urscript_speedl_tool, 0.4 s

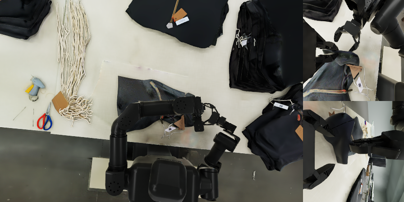R 309 1145 -25, -80 37 47, 51 0 86, 94. L 277 1074 -25, 22 97 -9, -97 21 -11, 10. Camera 1232, 1 100 3, 100 -1 0

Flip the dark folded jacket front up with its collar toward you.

speedl(in_tool([-0.001, 0.000, -0.002, 0.00, 0.00, 0.01]), a=5) # right
rq_move(0) # right
speedl(in_tool([0.001, -0.006, -0.002, 0.02, 0.01, -0.02]), a=5) # left
rq_move(195) # left
